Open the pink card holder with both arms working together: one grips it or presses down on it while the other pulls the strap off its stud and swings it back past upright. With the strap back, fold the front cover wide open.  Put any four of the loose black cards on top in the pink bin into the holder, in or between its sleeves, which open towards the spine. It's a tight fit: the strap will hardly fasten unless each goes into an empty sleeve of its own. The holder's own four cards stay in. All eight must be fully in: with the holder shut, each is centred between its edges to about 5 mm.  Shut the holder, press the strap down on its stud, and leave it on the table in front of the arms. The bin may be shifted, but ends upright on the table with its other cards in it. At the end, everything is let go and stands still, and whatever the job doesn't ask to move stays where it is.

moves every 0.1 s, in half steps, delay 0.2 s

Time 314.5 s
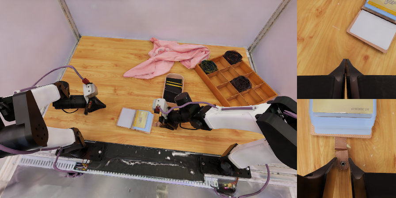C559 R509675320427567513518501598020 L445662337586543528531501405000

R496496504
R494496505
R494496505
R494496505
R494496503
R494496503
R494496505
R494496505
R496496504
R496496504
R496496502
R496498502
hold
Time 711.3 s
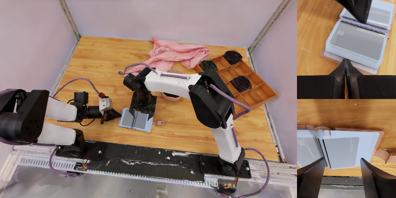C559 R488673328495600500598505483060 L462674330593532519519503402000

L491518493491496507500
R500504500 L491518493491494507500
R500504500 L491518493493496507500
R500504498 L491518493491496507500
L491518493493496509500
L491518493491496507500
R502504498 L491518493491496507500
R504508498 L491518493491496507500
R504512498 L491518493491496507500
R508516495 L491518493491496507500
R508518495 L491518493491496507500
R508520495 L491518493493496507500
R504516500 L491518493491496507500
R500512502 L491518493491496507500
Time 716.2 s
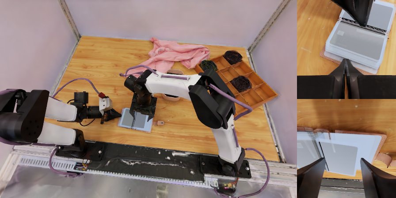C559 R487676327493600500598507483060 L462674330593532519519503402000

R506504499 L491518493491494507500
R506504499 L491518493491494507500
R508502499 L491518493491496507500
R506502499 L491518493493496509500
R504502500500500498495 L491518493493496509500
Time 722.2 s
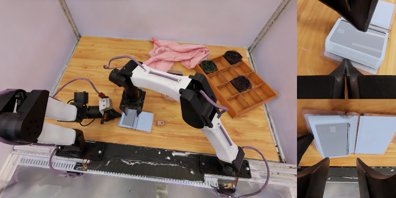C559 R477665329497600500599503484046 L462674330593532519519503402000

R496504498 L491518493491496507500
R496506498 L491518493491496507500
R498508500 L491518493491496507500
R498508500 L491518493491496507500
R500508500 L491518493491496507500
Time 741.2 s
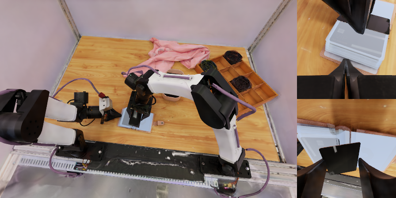C559 R481675328478597499596522482053 L462674330593532519519503402000

R496506502 L491518493491496507500
R496504502 L491518493491496507500
R496504502 L491518493493496509500
R496504502 L491518493491496507500
R496504502 L491518493491496507500
R496504502 L491518493491496507500
R496504502 L491518493491496507500
R494494503 L491518493491496507500
R492484503 L491518493491494507500
R492488505 L491518493491496507500
R490490505 L491518493491496507500
R490492505 L491518493493496509500
R488496505 L491518493491496507500
R488494505 L491518493491496507500
R488494505 L491518493491496507500
R488494505 L491518493491496507500
R490494505 L491518493493496507500
R490494505 L491518493491496507500
R490494505 L491518493491496507500
R492496505 L491518493491496507500
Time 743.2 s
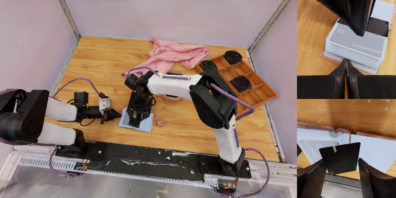C559 R480676328477597499596522482053 L462674330593532519519503402000

R496496502 L491518493491496507500
R500496502 L491518493491494507500
L491518493491496507500
L491518493491496507500
L491518493493496509500
L491518493491496507500
L491518493491494507500
L491518493491496507500
R500498500500502500508 L491518493491496507500
R502498500500502500508 L491518493493496509500
R502498500500502500506 L491518493491496507500
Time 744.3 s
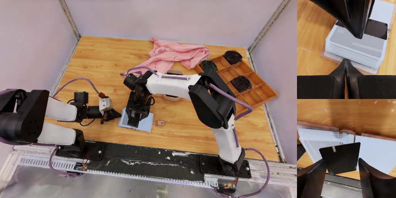C559 R479676328477597500596523482054 L462674330593532519519503402000

L491518493491496507500
L491518493491496507500
L491518493491496507500
L491518493491496507500
L491518493491496507500
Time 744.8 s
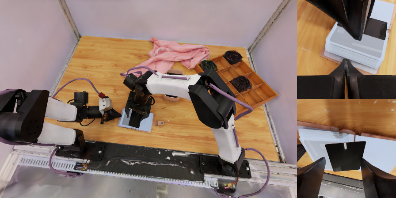C559 R479676329477597500596523481060 L462674330593532519519503402000

L491518493491496507500
L491518493491496507500
L491518493491496507500
L491518493491496507500
L491518493491496507500
L491518493491496507500
R508498499501498492514 L491518493491496507500
R514500499503496484514 L491518493491496507500
R526500496502496476525 L491518493491494507500
R535502493499496470516 L491518493491496507500
R527506491498496476511 L491518493491496507500
R525512490496494482500 L491518493493496509500
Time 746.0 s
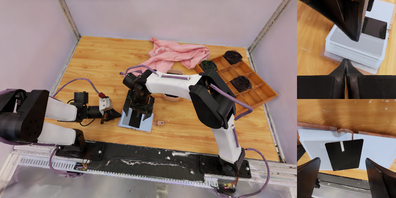C559 R481674329483598502597517481088 L462674330593532519519503402000

R523518488495494486500 L491518493491496507500
R521520488495494490500 L491518493491494507500
R521520488495494492500 L491518493491496507500
R525520488495494492500 L491518493491496507500
R525518490497494492500 L491518493493496509500
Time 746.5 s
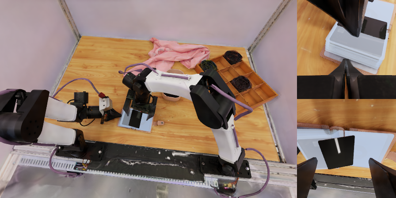C559 R484674329487599501597513481088 L462674330593532519519503402000

R521512492500494496500 L491518493491496507500
R518506496500494498500 L491518493491494507500
R518506496500494498500 L491518493491494507500
R514504495500494496500 L491518493491496507500
R512504497500494496500 L491518493493496509500
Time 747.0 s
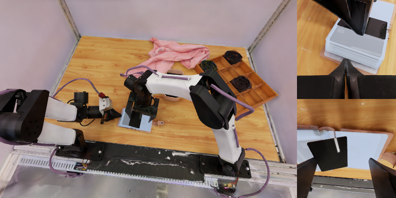C559 R486675327489599500598511481088 L462674330593532519519503402000

R512504497500494496500 L491518493493496509500
R512504497500494496500 L491518493491496507500
R512504497500494496500 L491518493491494507500
R512504497500494496500 L491518493491496507500
R510504497 L491518493491496507500
R510504497 L491518493493496509500
R508504497 L491518493491496507500
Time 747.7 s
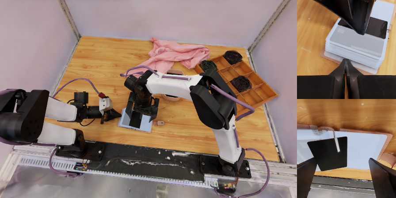C559 R486676327489599500598511483088 L462674330593532519519503402000

R506502499 L491518493491496507500
R506504499 L491518493491496507500
R504502500 L491518493491496507500
R504502500 L491518493491496507500
R504502500 L491518493491494507500
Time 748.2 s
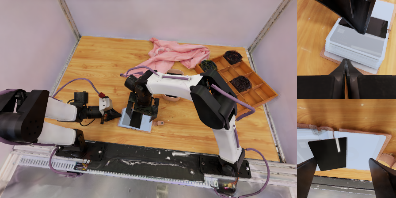C559 R487676327489599500598510484088 L462674330593532519519503402000

R504502500 L491518493491496507500
R504502500 L491518493491496507500
R504502500 L491518493493496509500
L491518493491496507500
L491518493491496507500
L491518493491496507500
L491518493491494507500
L491518493491496507500
R502504500 L491518493491496507500
R502506500500502500500 L491518493493496509500
R502508500 L491518493491496507500
R502512498 L491518493491496507500
R498510500500502504495 L491518493491496507500
R494510501500502504495 L491518493491496507500
R492510501500502504491 L491518493491496507500
R488510501498502504494 L491518493491496507500
R486510501498500504491 L491518493491496507500
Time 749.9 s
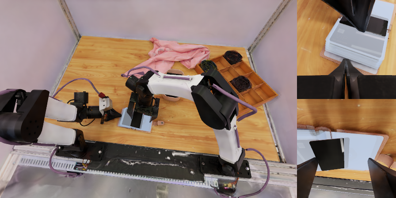C559 R487676327489599501598511484083 L462674330593532519519503402000

R484510501498500504494 L491518493491496507500
R484510501 L491518493491496507500
R484510499 L491518493491496507500
R484510499 L491518493491496507500
R484510499 L491518493491496507500
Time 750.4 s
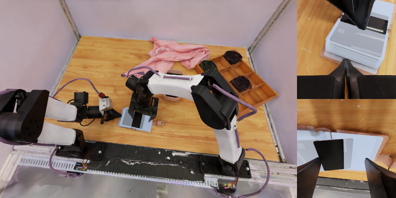C559 R487676327489599501598511484074 L462674330593532519519503402000

R484508499 L491518493491496507500
R486508499 L491518493491496507500
R488508497 L491518493491496507500
R488508499 L491518493491496507500
R490508501 L491518493491494507500
R490508503 L491518493491496507500
R490508501 L491518493491496507500
R494504501499500492500 L491518493493496509500
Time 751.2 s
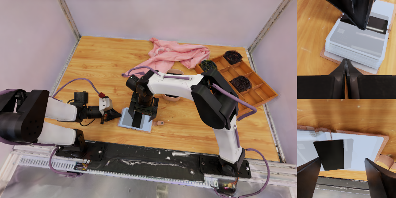C559 R487676327488599500598512484074 L462674330593532519519503402000

R498500500499500484500 L491518493491496507500
R502502500499500484508 L491518493491494507500
R506504499501500488508 L491518493491496507500
R508506499503500494512 L491518493491496507500
R506506499506500495507 L491518493493496509500
R504508500506500501505 L491518493491496507500
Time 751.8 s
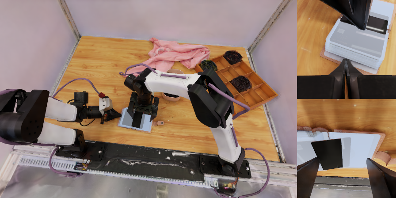C559 R488676327494600497598505483082 L462674330593532519519503402000

R498510500507500509500 L491518493491494507500
R498512500507500513500 L491518493491496507500
R498514500508500517500 L491518493491496507500
R496512500505500514500 L491518493493496509500
R496510500505498508500 L491518493491496507500
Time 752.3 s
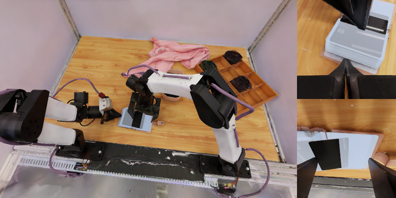C559 R489676327490599499598510483086 L462674330593532519519503402000

R496508500 L491518493491494507500
R498508502 L491518493491494507500
R498508502 L491518493491496507500
R498508500 L491518493493496509500
R498508502 L491518493493496509500
R498508502 L491518493491494507500
R492508503 L491518493491496507500
R486508501 L491518493491496507500
R482508504504498504500 L491518493493496509500
R478508504505498506494 L491518493491496507500
R476508504505498506494 L491518493491496507500
R474508504505498508490 L491518493491496507500
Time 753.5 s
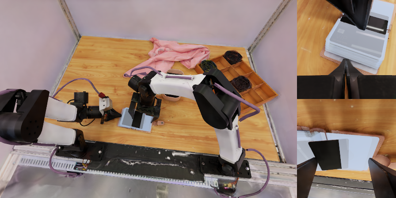C559 R489676327487599499598512482086 L462674330593532519519503402000

R474508504505498508493 L491518493491496507500
R474508504505498508490 L491518493491496507500
R476508504505498508494 L491518493491496507500
R478508504505498508494 L491518493491494507500
R480508504505498508500 L491518493491496507500
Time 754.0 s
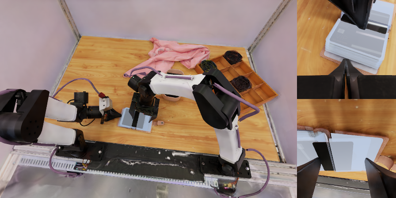C559 R487676327485599499597515483073 L462674330593532519519503402000

R482508504505498508500 L491518493491496507500
R484508501505498506500 L491518493493496509500
R484508501505498506500 L491518493491496507500
R484508501505498506500 L491518493491496507500
R484508501505498506500 L491518493491496507500
